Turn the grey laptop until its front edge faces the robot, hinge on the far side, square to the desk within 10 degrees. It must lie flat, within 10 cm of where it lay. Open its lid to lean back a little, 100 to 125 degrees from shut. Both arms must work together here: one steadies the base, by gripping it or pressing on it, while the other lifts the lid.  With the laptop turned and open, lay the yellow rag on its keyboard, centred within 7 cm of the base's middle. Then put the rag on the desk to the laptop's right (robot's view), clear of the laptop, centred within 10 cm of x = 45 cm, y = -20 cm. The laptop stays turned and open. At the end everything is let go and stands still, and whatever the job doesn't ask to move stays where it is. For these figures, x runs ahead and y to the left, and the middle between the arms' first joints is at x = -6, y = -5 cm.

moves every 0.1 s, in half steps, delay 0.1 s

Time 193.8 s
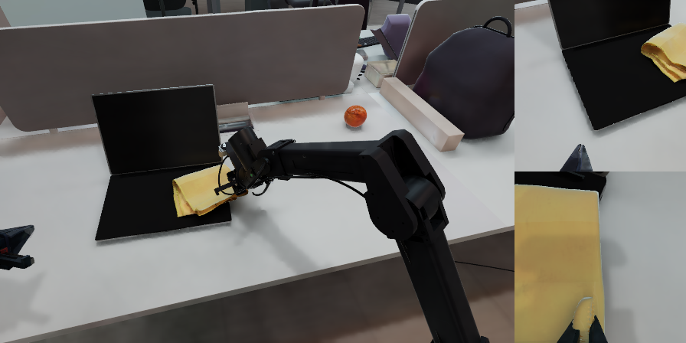C543 R484641388468578554585499552009 L394606327518544588598498480000

R613464543515526508492
R611466543516528508492
R609468542516526508492
R589470541515520506492
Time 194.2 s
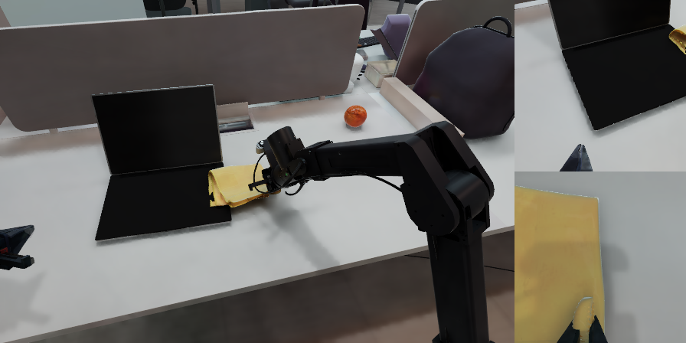C543 R507642391476578558592499539009 L394606327518544588598498480000

R571474539515512506492
R559480536515506506492
R555482535515504506492
R555484537515502506492
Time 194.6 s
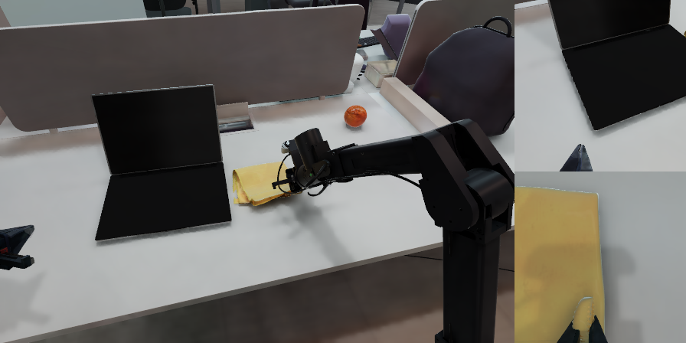C543 R521645394479578560594500533009 L394606327518544588598498480000

R556486539516502504492
R555490535514502502492
R554496530510504501492
R538494522508504500514
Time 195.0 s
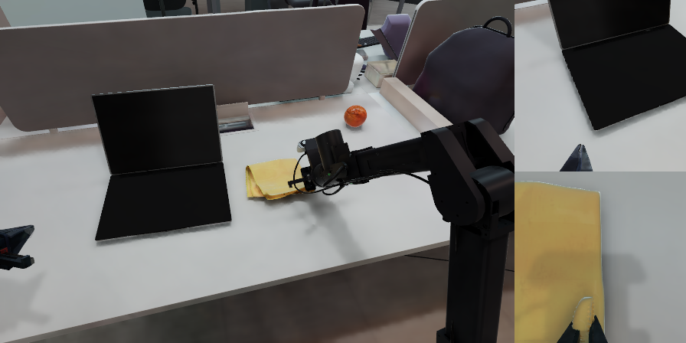C543 R530646397477575562594502534009 L394606327518544588598498480000

R523492516507504498509
R511492513507504498526
R507490512507504498520
R506490510504502499511
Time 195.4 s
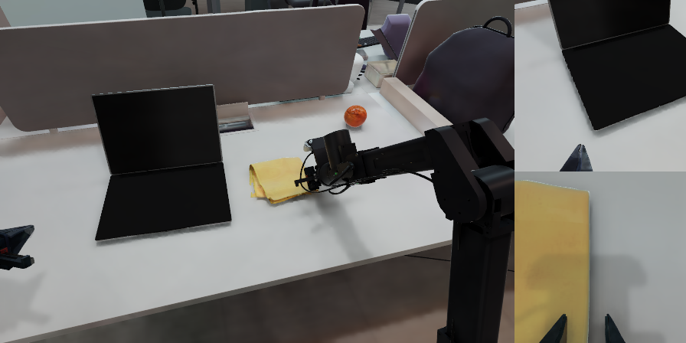C543 R534646399478574563595501532032 L394606327518544588598498480000

R504492509
R504492509
R502492509
R502492507
R505484503504502501508
R506476501504502501508
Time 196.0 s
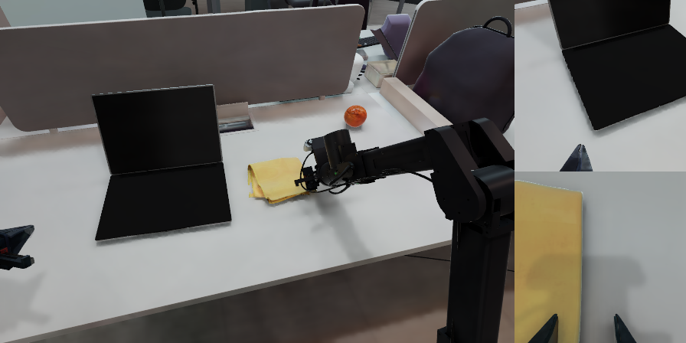C543 R534646399478574564595500532039 L394606327518544588598498480000

R511446490502502500509
R518418480502500500506
R530400462506496501506
R537400445507490504500
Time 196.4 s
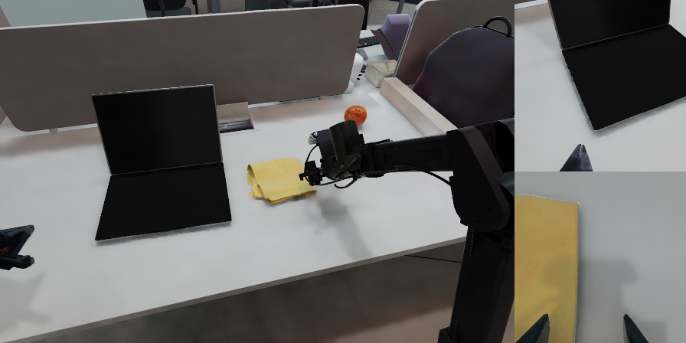C543 R537636396479574564595500532051 L394606327518544588598498480000

R538416431507486504500
R538430425509482504500
R527450441507484504500
R517462459506488501500
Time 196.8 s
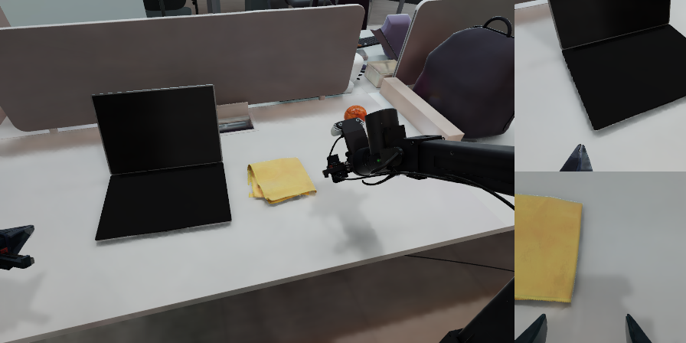C543 R545621384472570566592500539053 L394606327518544588598498480000

R505480479504492501500
R498490491
R499494498
R498492500
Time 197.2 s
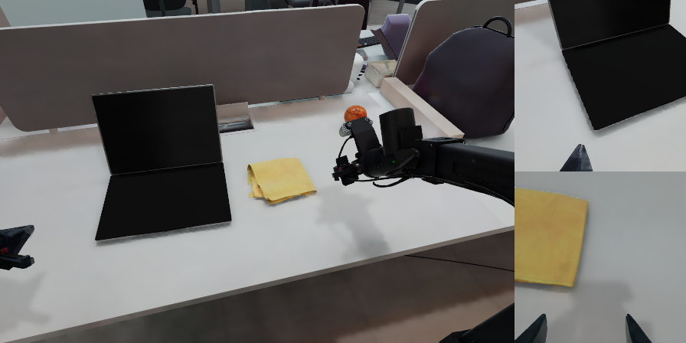C543 R547618380469569566590499543053 L394606327518544588598498480000

R498492500
R498492500
R498494500
R498496501
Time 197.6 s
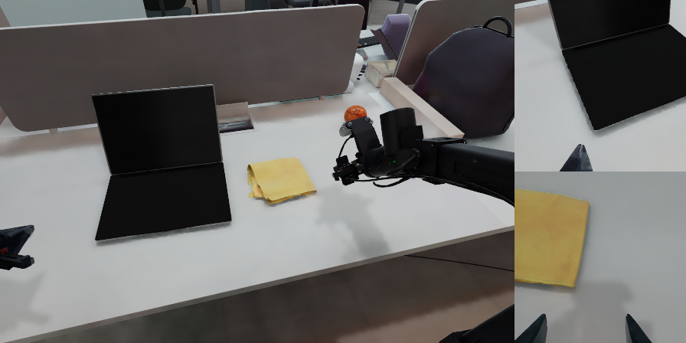C543 R547618380469568566590500543053 L394606327518544588598498480000

hold
hold
hold
hold
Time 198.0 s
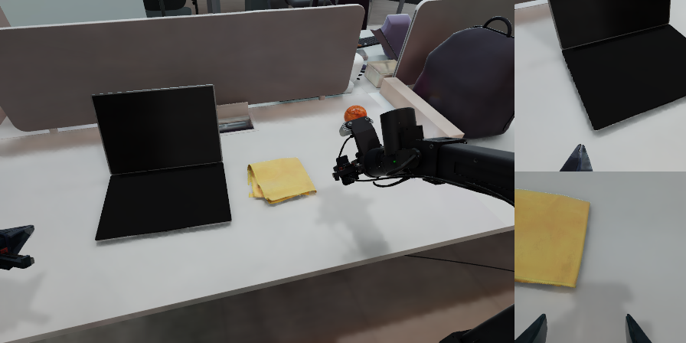C543 R547618380469568566590500543053 L394606327518544588598498480000

hold
hold
hold
hold
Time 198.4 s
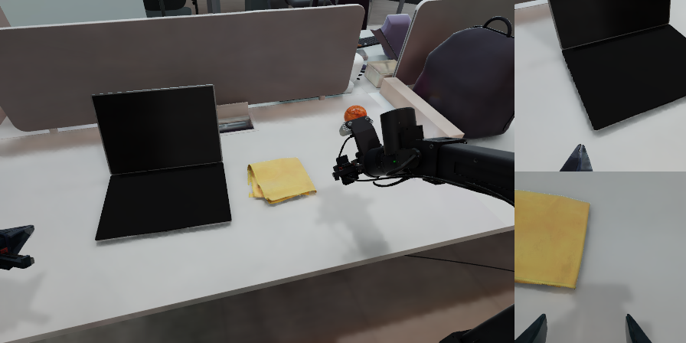C543 R547618380469568566590500543053 L394606327518544588598498480000

hold
hold
hold
hold
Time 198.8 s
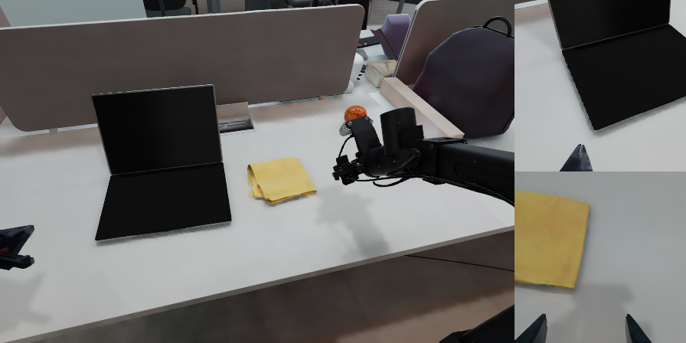C543 R547618380469568566590500543053 L394606327518544588598498480000

done
